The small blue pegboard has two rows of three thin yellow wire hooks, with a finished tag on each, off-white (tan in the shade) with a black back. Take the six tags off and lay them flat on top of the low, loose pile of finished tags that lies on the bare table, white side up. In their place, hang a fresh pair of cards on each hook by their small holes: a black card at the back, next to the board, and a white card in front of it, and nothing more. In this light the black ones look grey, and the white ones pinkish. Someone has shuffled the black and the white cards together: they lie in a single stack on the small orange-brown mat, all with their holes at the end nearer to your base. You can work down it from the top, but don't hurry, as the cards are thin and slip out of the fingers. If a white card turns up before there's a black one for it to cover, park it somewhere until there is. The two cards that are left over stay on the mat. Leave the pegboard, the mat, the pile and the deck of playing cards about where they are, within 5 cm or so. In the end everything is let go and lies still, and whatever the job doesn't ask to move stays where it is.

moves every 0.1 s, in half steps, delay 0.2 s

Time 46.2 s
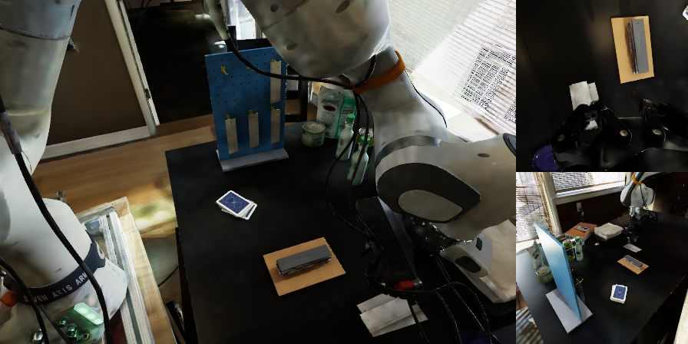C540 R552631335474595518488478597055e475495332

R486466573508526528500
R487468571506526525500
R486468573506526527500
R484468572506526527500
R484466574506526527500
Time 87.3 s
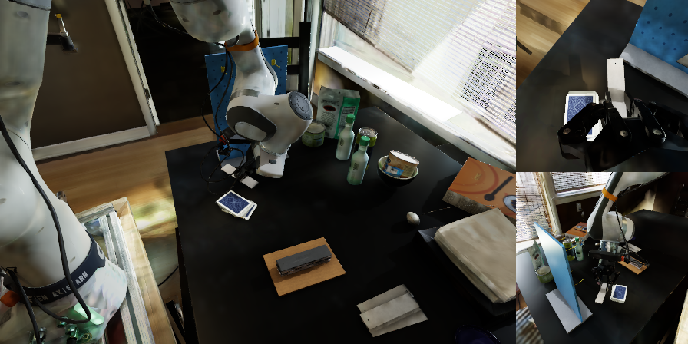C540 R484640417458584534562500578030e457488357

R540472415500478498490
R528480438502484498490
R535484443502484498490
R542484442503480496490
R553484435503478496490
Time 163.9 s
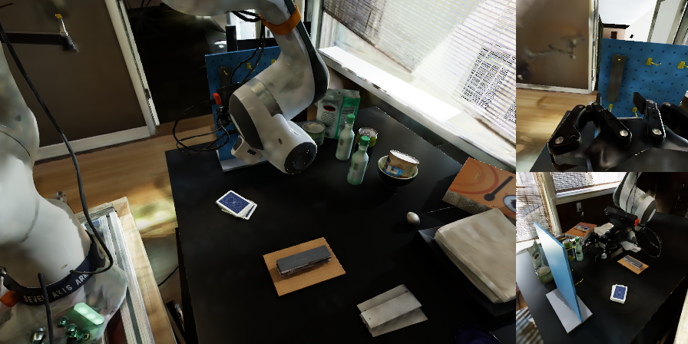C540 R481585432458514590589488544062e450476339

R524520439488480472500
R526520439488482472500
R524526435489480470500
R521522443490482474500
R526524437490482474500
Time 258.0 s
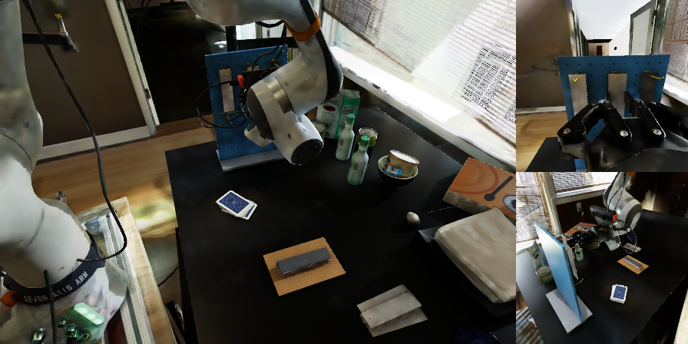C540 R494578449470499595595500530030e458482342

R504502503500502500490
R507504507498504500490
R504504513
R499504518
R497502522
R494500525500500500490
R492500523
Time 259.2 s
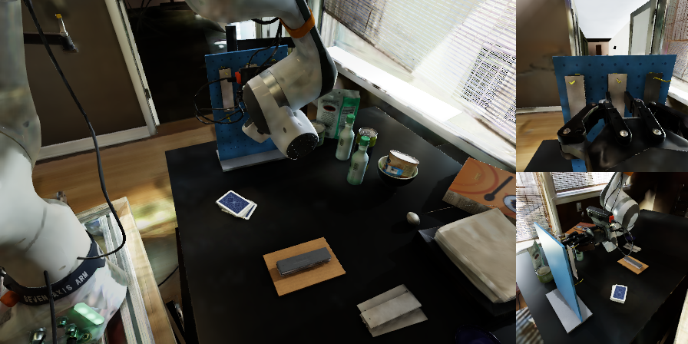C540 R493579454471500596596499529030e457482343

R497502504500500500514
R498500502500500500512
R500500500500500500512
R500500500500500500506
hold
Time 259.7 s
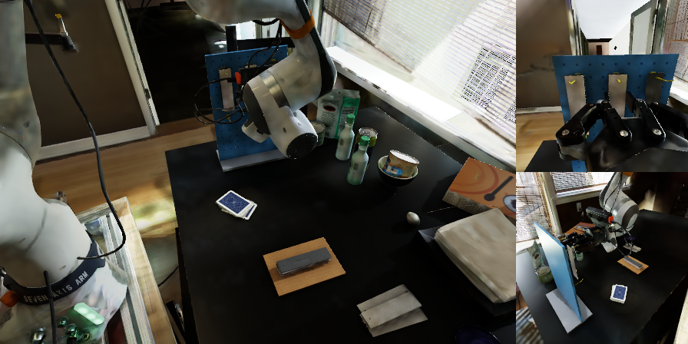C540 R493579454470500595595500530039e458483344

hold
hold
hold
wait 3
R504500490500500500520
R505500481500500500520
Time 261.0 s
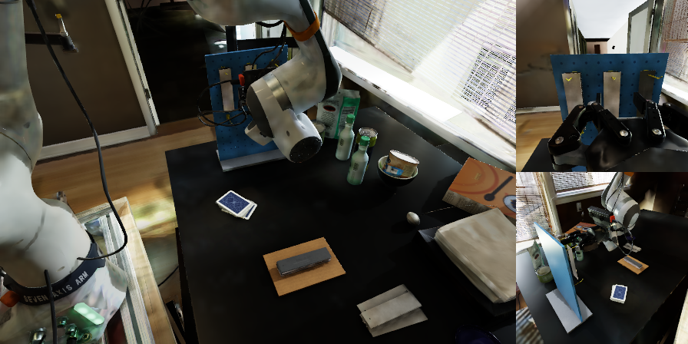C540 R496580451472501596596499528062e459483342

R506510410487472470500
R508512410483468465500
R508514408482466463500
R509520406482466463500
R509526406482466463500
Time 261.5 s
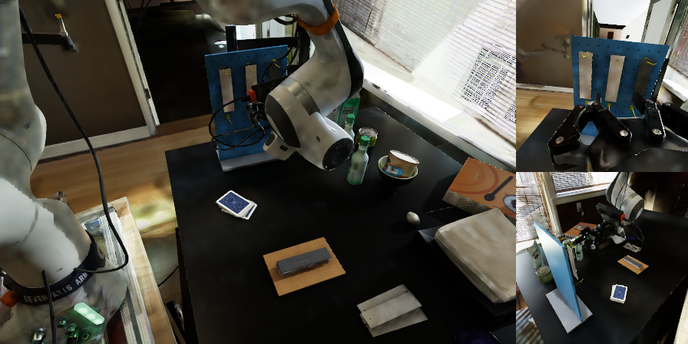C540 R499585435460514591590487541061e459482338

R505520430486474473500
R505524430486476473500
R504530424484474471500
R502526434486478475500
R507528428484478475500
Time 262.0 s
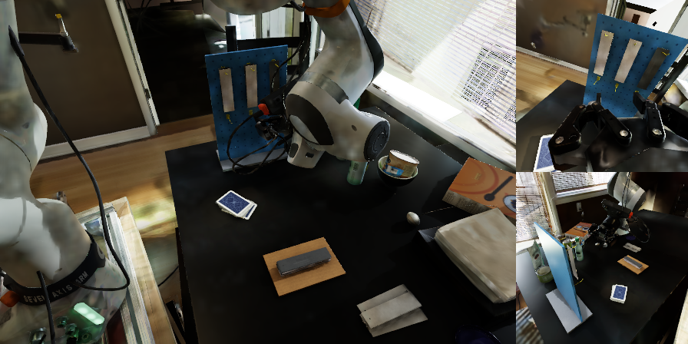C540 R502590421450532581578474558061e459482336

R509532420482476473500
R507526430486478475500
R508528424484476473500
R509532418482474471500
R505526428486478475500
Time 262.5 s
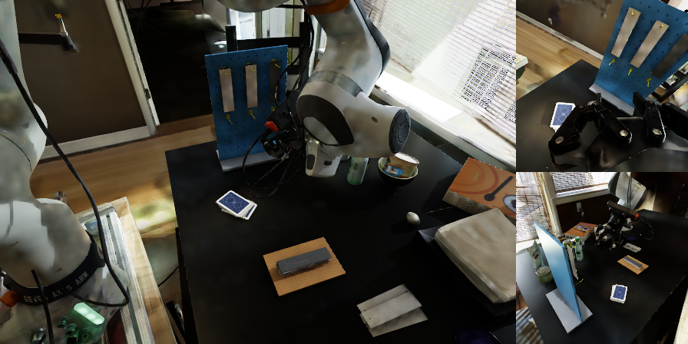C540 R505598409447547571565468569061e459481335

R508528424484478473500
R509534418482476471500
R503528428484478475500
R502532425484476475500
R501536419482474471500
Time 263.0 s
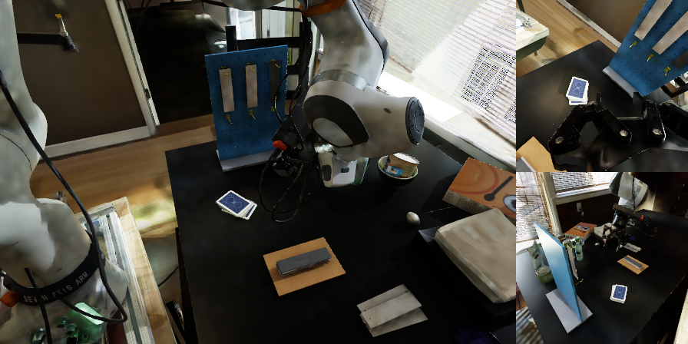C540 R509605397448562559549465580061e459481334

R497530429486478475500
R496532424484476473500
R497536418482474471500
R493530428484476475500
R493532426484476475500
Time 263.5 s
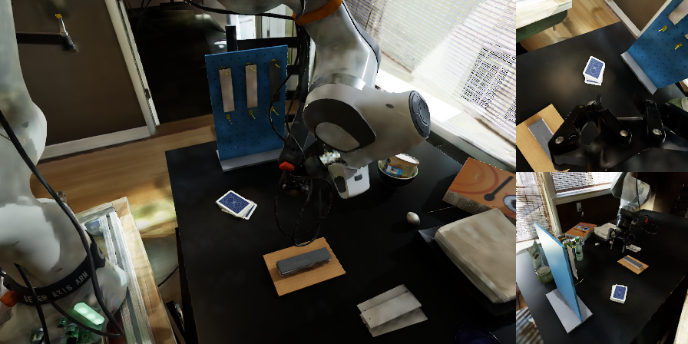C540 R512613385452574547532465588061e459481334

R494536420482474471500
R493526432484478475500
R493530428482476473500
R496534422480472471500
R492524436485478477500
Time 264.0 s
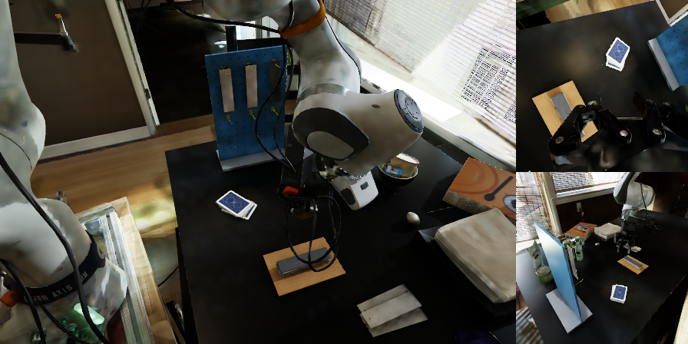C540 R515621374460585534514470594061e458480334

R490528436484476475500
R495532430482472471500
R496540424479468464500
R494544424477466464500
R491544430477466464500
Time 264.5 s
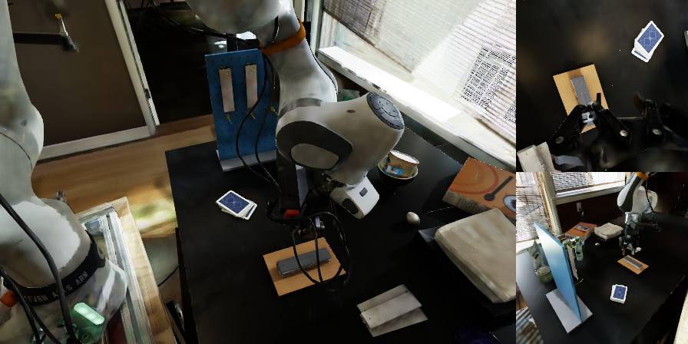C540 R518630363473594520496478598061e457480335

R492544438477466464500
R489530456484474475500
R490532464487478480500
R493530468488482484500
R495528469488484486500
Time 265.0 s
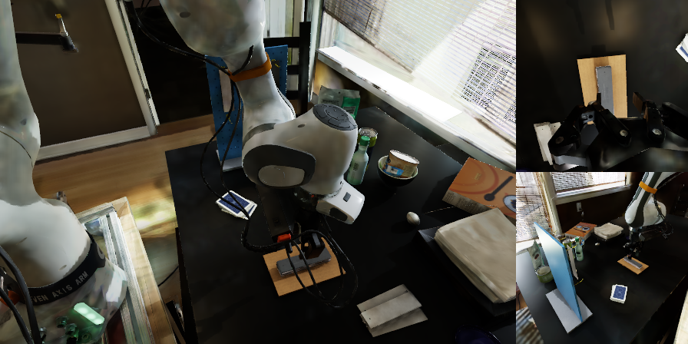C540 R519638353493600505476493597061e457481337

R494528475491488493500
R493526481494492497500
R494522485496494499500
R494520487496494499500
R496516489
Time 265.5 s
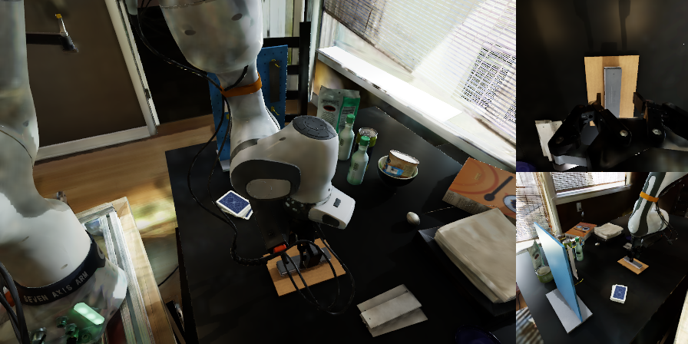C540 R519644351500600501470499595061e460483340

R497516493
R497518493
R499516496
R499512496
R501506494
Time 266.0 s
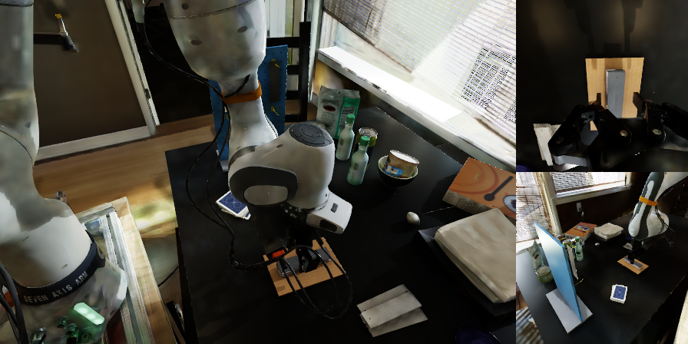C540 R519647350500600500469500595061e462485340

R501502494
R501500494
R499500494
R499500494
R499500496
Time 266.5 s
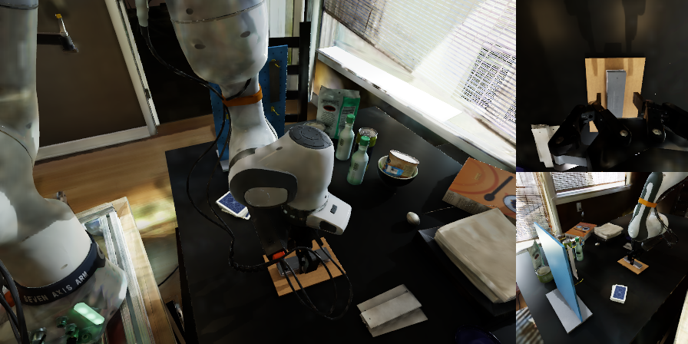C540 R519648350500600500468500595061e463486341

R499500496
hold
hold
R498500500500504500474
R498500500500506500474
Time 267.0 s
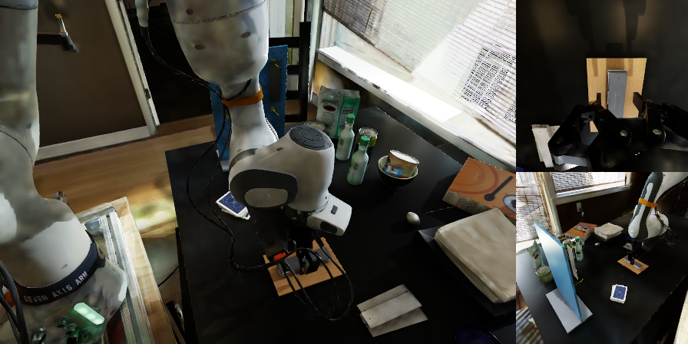C540 R519648349500600500468500595061e463486341

R498500502500506500477
R498500502500506500486
R497500504500506500495
R497500504500506500500
R497500504
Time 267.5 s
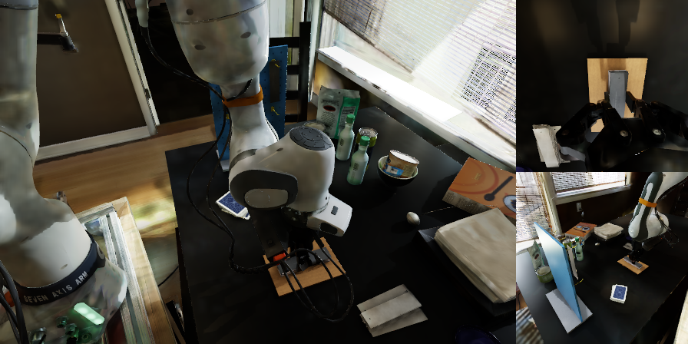C540 R519648349500600500468500595035e463486341

R497500504
R497500504
R497500504
R497500504
hold
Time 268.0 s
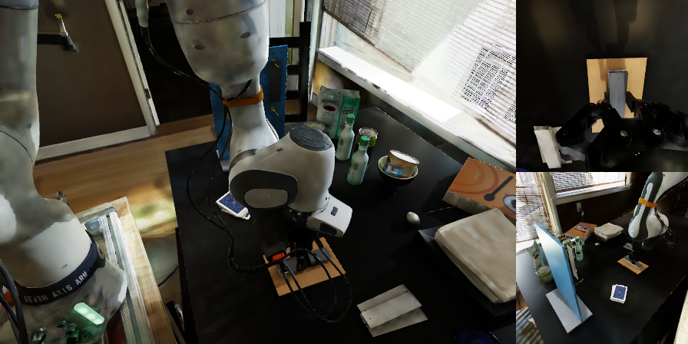C540 R519648349500600500470500595036e463486341

hold
hold
hold
hold
hold
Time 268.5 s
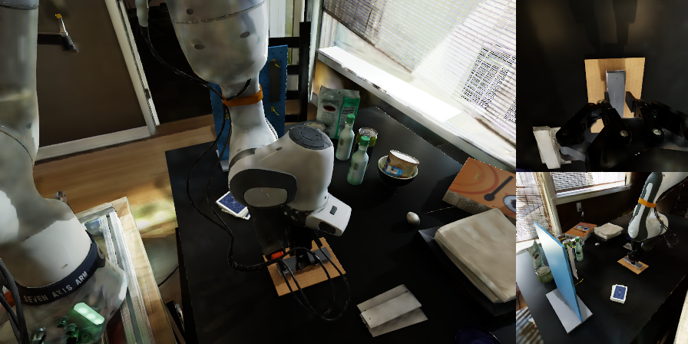C540 R518648350500600500470500595036e463486341

R498498500
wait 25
R500502500
R500502500
hold
R500502500
R502502500
R502502500
R502502500
R502502500
R502502500
R502502500
R502502500
R502502500
R502502500
hold
R502502500
hold
R502502500
R502502500
R502502500
R502502500
R502502500
R502502500
R500500500
R500500500
hold
hold
R500500500500500500490
R500500500500500500490
R500500500500500500493
R500500500500500500495
R500500500500500500495
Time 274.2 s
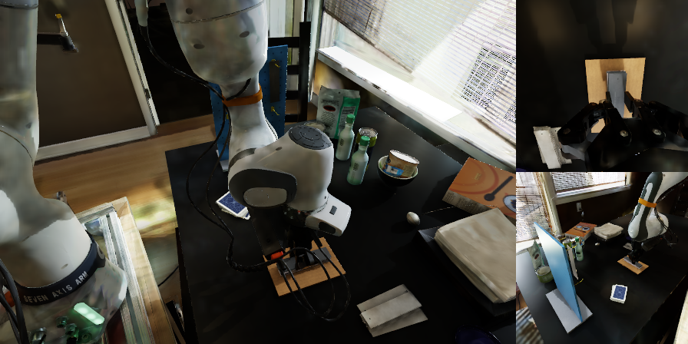C540 R519648349500600500470500595030e463486341

R500500500500500500495
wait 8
R500494498500500500469
R500490500
R500476500
R500464498
R493450507505506509490
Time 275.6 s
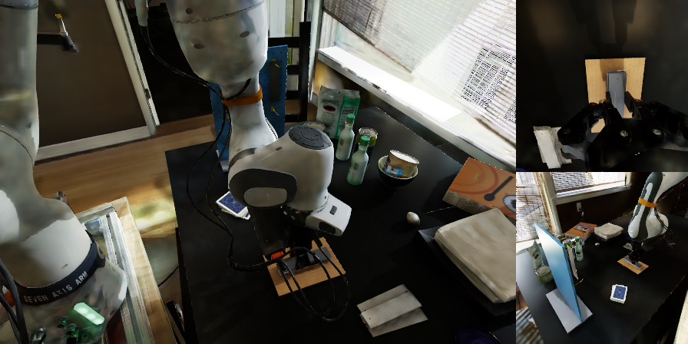C540 R519648350500600500470500595030e463485341

R483440518507512517490
R475432532514520528490
R471430544519530535490
R467432557522536540490
R465436567524538542490
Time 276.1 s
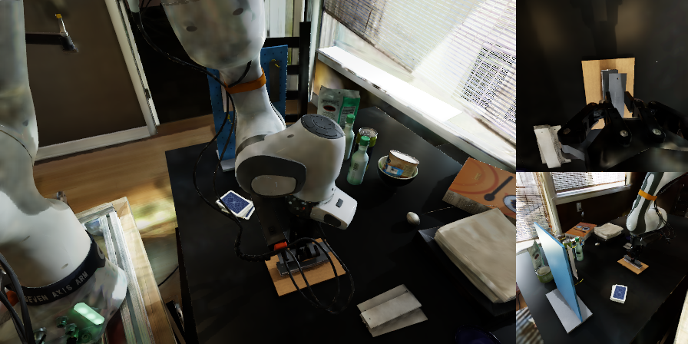C540 R518642352492600503474495597030e459482339

R459444579524538542490
R458448586524538542490
R455454592524538542490
R454456596524536542490
R466466572517528533490
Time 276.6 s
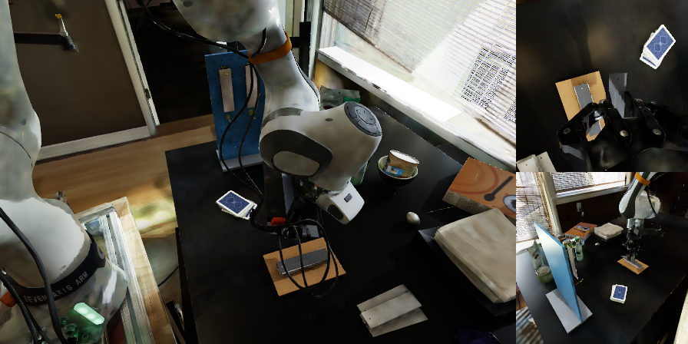C540 R511633364470593520498478598030e457480336

R468472572515528533490
R465474578517530535490
R471478570515526531490
R470478576515528533490
R467476582517530535490
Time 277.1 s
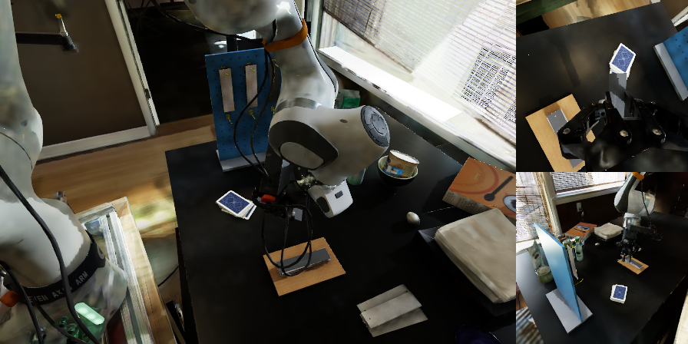C540 R504628378457583536519469593030e458481336

R470476572515526533490
R470476576515526533490
R466474584517528535490
R472476575515526533490
R469476578517526535490
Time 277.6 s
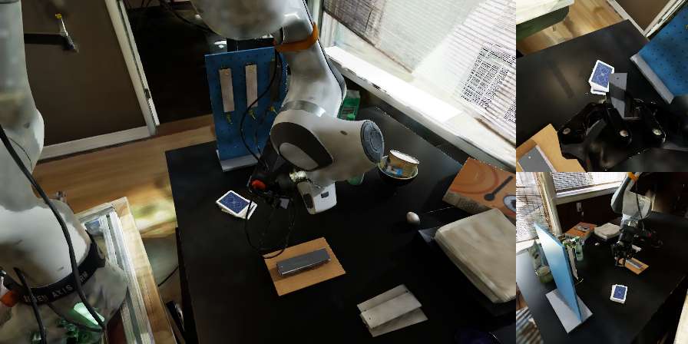C540 R498625391450571549537466587030e461483337

R468476584516530537490
R474476573515526533490
R472476577517526535490
R471474582518528537490
R477476569515526533490
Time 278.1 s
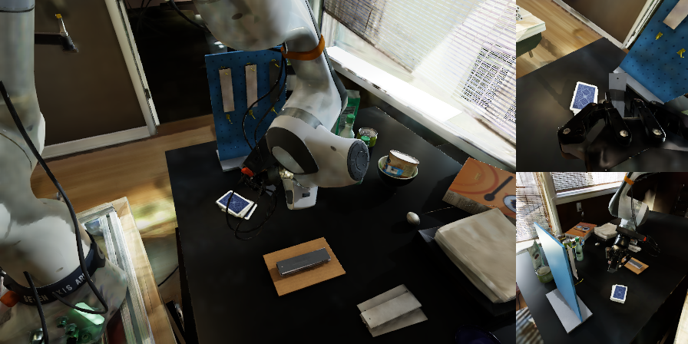C540 R492623404447557563555467577030e464486339

R474476573517526535490
R473474581518530539490
R479474566515524533490
R475476567516526537490
R475474571518528539490
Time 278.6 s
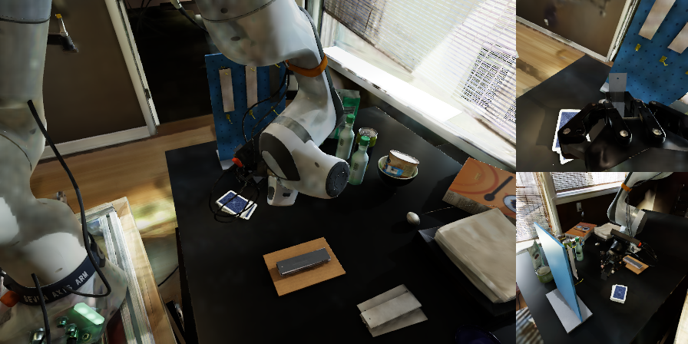C540 R487621417448540575571471564030e468490340

R481476556515524533490
R479478553515524535490
R482476552517526535490
R485474546515524533490
R486476540515524533490
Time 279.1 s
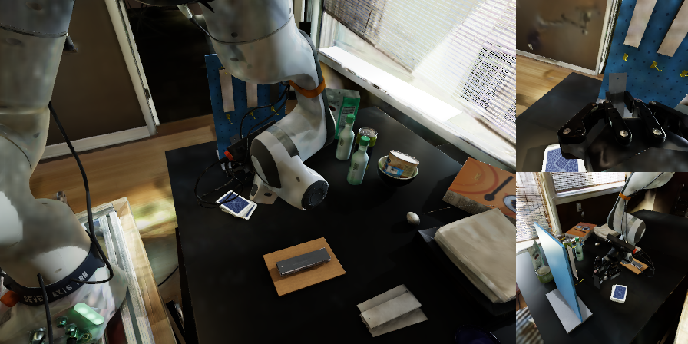C540 R482620428453525585583479552030e472494341

R488476535515522531490
R491476531514522528490
R492478527512518526490
R495478519511514522490
R497478518509514520490
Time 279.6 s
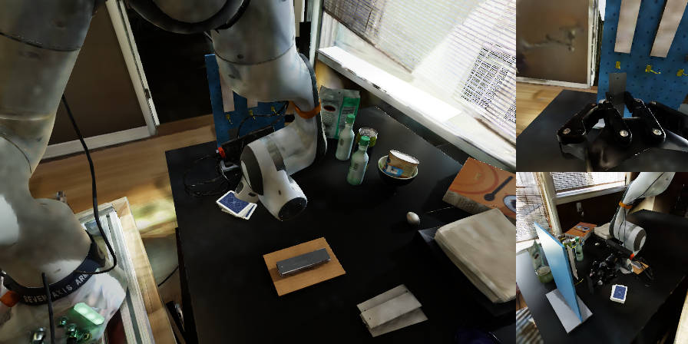C540 R479619435461511591591489540030e476499342

R499478518509514520490
R497476520511516520490
R495478517511514520490
R498480512508512515490
R501480506506508511490
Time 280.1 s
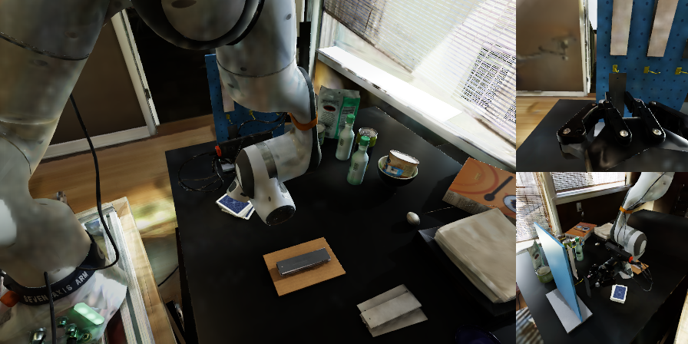C540 R478618439466504594594495534030e478502342

R504480503505506507490
R504478503505506507490
R504478503505506507490
R502482502503504505490
R500488500
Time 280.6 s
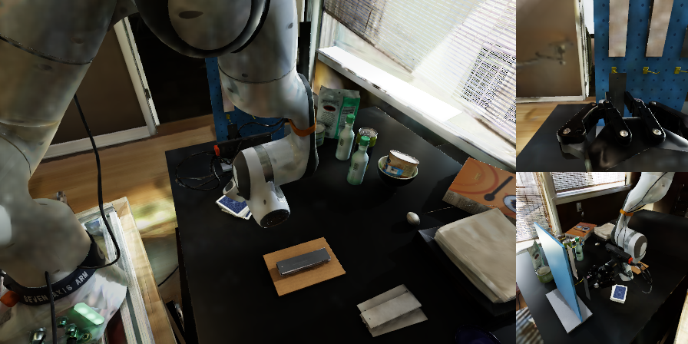C540 R478617440469501595595498531030e479503341

R500492498
R500494498
R500496500
hold
hold
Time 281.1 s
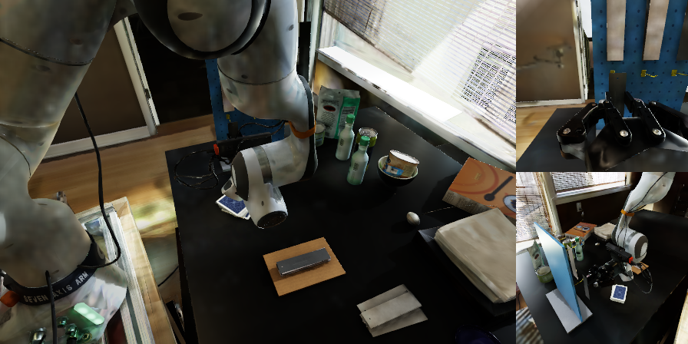C540 R478616440471499596596499529030e479503341

hold
hold
hold
hold
hold
hold
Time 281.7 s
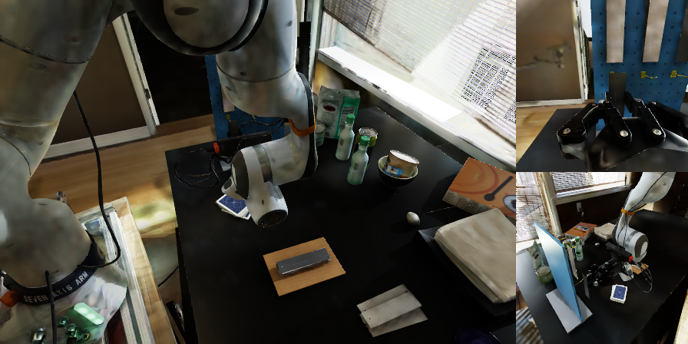C540 R478615440470499596596500530030e479502341

hold
R497502504
R497502506
R497504506
R497504508
R497504508
R496504510
R498504510
R498506510
R499506508
R498508510
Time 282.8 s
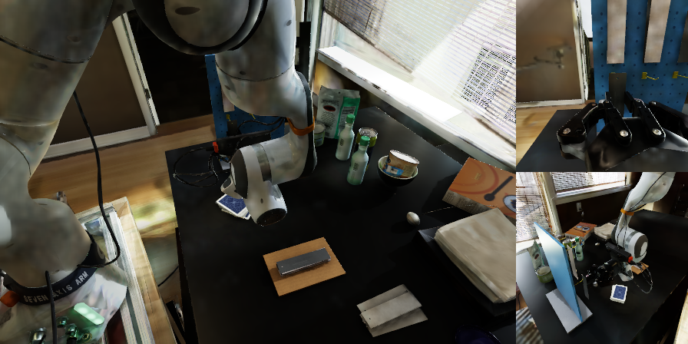C540 R477615441470499596596500530030e479502341

R498508510
R498510510
R500510512
R498512514
R497514516
R497512516
R497512516
R500510514
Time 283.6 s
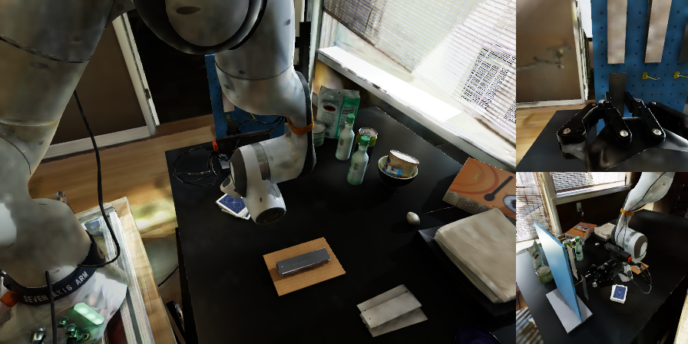C540 R477615442471499596596500529030e478502341

R500510512
R500510510
R500510510
R502508511
R503508509
R503506507
